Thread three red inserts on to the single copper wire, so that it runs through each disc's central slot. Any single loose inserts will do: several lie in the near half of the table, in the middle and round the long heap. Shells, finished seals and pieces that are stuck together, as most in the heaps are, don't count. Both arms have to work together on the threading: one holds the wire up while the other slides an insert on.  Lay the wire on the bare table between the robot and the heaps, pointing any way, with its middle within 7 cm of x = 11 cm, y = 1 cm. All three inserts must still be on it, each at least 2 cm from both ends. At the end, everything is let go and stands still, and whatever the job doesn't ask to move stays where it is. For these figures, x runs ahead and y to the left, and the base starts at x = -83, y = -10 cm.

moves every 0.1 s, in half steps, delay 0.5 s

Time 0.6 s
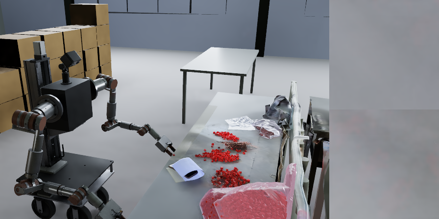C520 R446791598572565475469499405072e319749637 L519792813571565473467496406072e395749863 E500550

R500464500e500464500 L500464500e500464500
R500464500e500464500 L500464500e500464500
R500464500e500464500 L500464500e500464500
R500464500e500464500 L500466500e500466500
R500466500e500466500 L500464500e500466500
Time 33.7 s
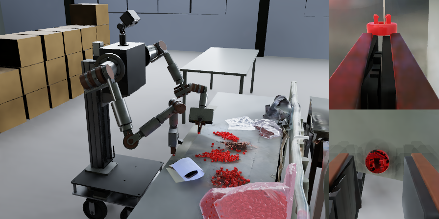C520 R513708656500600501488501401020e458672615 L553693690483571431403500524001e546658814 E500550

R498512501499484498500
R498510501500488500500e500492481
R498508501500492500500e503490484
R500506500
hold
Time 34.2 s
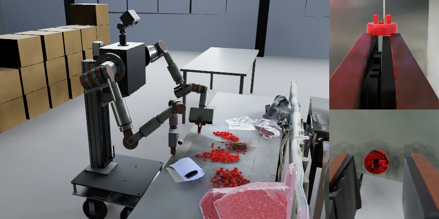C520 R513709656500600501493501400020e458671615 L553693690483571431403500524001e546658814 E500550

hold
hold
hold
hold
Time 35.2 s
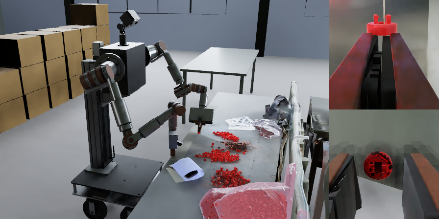C520 R512711657501600501500501400016e457670612 L553693690483571431403500524001e546658814 E500550

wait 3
R500486500
R500472500
R510452503503492497490
R518438504506484492490
R530444507511472483490
R539454510516462480490e507470453
R543458509518460477490e502470449
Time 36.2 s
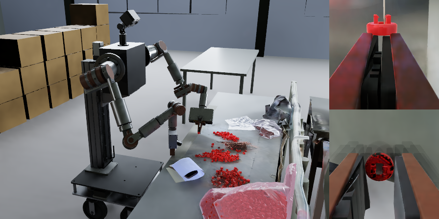C520 R512709656500600500500500400012e458670611 L553693690483571431403500524001e546658814 E500550

R544460506517456475490
R542462507518456477490
R544462510519456476490
R543462509519456476490
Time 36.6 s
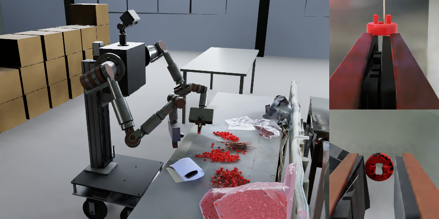C520 R517699659508599509518507402012e461666608 L553693690483571431403500524001e546658814 E500550

R541464509518458477490
R541464509518458477490
R544462510519456476490
R544460510520456478490
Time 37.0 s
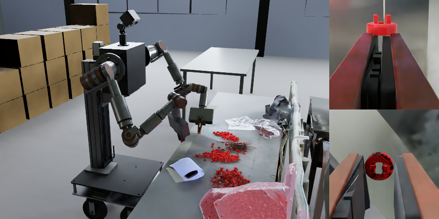C520 R527690661520594528553514416012e461661599 L553693690483571431403500524001e546658814 E500550

R544460510520456478490
R539474514516466480490
R532486521512472485490
R520498521508482491490
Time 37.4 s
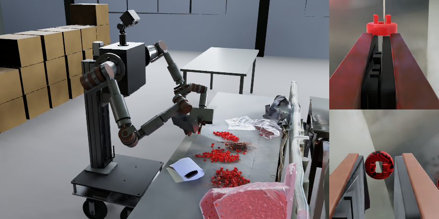C520 R537681664523582552584511446012e461658595 L553693690483571431403500524001e546658814 E500550

R513508521505494496490
R506510517
R501508510
R499504504
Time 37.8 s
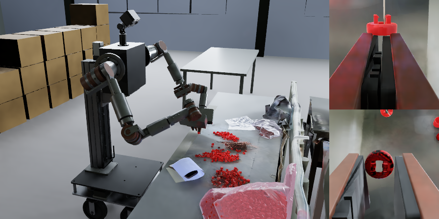C520 R545675666519573566595502470012e465656596 L553693690483571431403500524001e546658814 E500550

hold
hold
hold
R502506506
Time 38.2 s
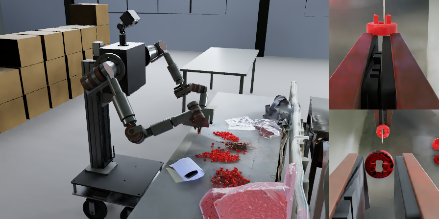C520 R548676670517570570597500476012e468657600 L553693690483571431403500524001e546658814 E500550

R504512511
R504520518
R505524521
R503518516
R501510510
R501504504
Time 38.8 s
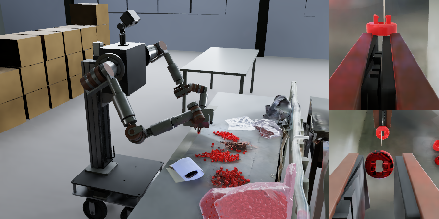C520 R548677671517570570597500476012e468657601 L553693690483571431403500524001e546658814 E500550

hold
hold
hold
R499500503
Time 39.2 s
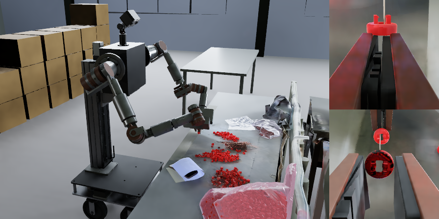C520 R549681675517570570597500476012e468659603 L553693690483571431403500524001e546658814 E500550

R499502504
R502506506
R501508508
R501508508
R501506508
R500504506
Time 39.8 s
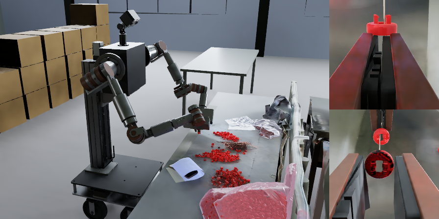C520 R549682675517570570597500476012e468659604 L553693690483571431403500524001e546658814 E500550

R501502504
hold
hold
hold
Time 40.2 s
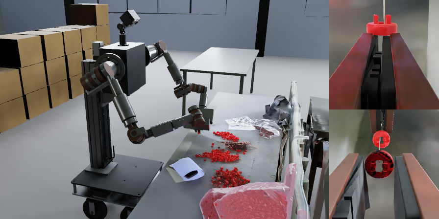C520 R549683677517570570597500476012e468660605 L553693690483571431403500524001e546658814 E500550

hold
R501504502
R500506506
R502512512
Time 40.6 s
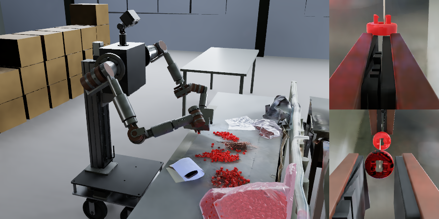C520 R549684678517570570597500476012e468660606 L553693690483571431403500524001e546658814 E500550

R504518518
R502516518
R501514516
R501510510
R500506506
hold
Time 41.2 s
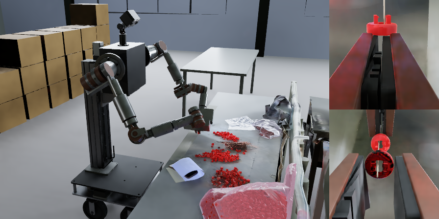C520 R550686680517570570597500476012e468661607 L553693690483571431403500524001e546658814 E500550

hold
hold
hold
R500498500500500500514
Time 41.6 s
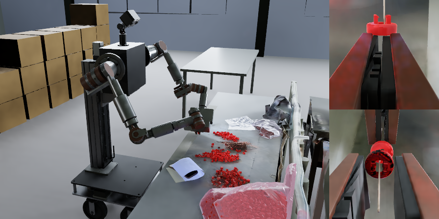C520 R551689682517570570597500476012e468662609 L553693690483571431403500524001e546658814 E500550

R500498500500500500508
hold
hold
hold
hold
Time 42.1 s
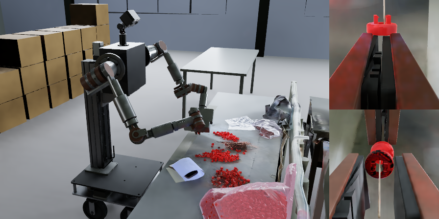C520 R551689682517570570597500476016e468662609 L553693690483571431403500524001e546658814 E500550

hold
hold
hold
R498502488
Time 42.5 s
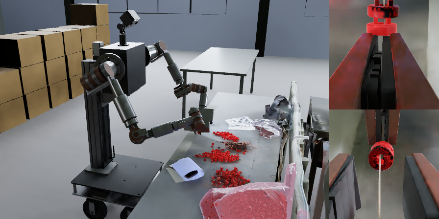C520 R551689682517570570597500476020e468662609 L553693690483571431403500524001e546658814 E500550

R496506476
R492512452494502502500
R491516431489502504500
R500520420473506509500
R510520418462510513500
R521516419454512514500
R525516419447514518500
R526512421446512516500
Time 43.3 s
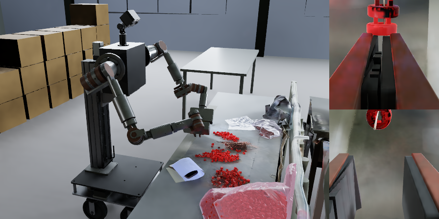C520 R549691675517572567597500476020e467661606 L553693690483571431403500524001e546658814 E500550

R525512426448510516500
R522522442460510514500
R517528458471508508500
R509530476483504506500
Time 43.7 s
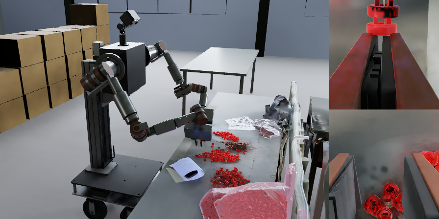C520 R550697657511591541594503467020e473653601 L552693690483571431403500524001e546658814 E500550

R504532492492500503500
R501524497
R500514500
R500506500
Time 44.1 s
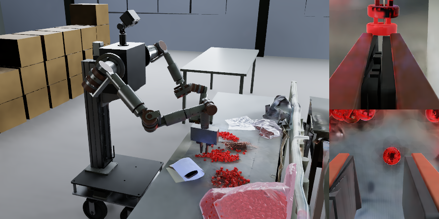C520 R555702642503600507591501459020e484644606 L552693690483571431403500524001e546658814 E500550

hold
hold
hold
R499502503500504500500
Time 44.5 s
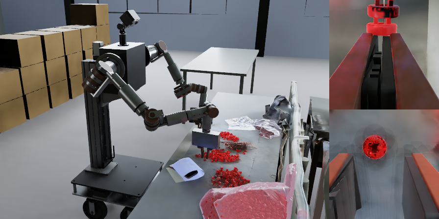C520 R556707639501600501591500458020e485644609 L552693690483571431403500524001e546658814 E500550

R499506504500510500500
R498510507500514500500
R499512509500516500500
R498512507500510500500
R499510504500506500500
R499506503
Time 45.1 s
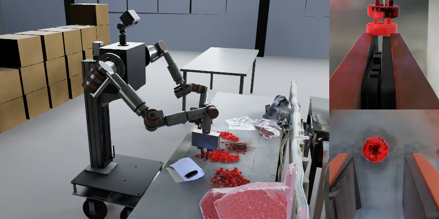C520 R556708640501600501590500456020e485644609 L552693690483571431403500524001e546658814 E500550

hold
hold
hold
hold
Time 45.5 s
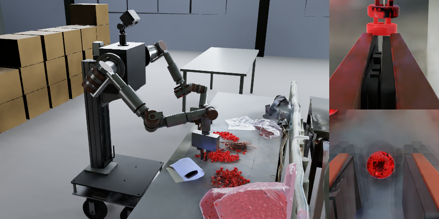C520 R556711641501600500585500448020e485646610 L552693690483571431403500524001e546658814 E500550

hold
R500500500500500500479
R500500500500500500479
R500500500500500500488
R500500500500500500488
R500500500500500500488
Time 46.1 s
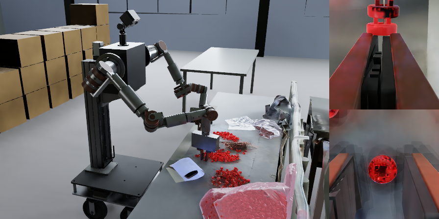C520 R556711641501600500585500447020e484646611 L552693690483571431403500524001e546658814 E500550

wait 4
R500486500
R499472498
R499448509508496497490
R496428518515494495490
R490426533530490488490
R486430545540484482490
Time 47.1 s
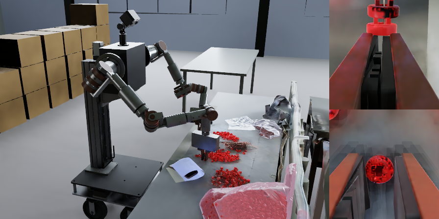C520 R556711641501600501585500447012e484646610 L552693690483571431403500524001e546658814 E500550

R480434547542482481490
R478434552546482480490
R476436553546482480490
R476436553547482482490
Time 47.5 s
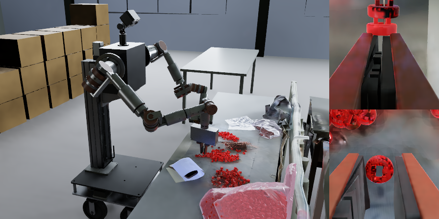C520 R555699645504599510587502450012e483645607 L552693690483571431403500524001e546658814 E500550

R483454548537484485490
R488472544530488488490
R491492537519492494490
R496508527508498499490
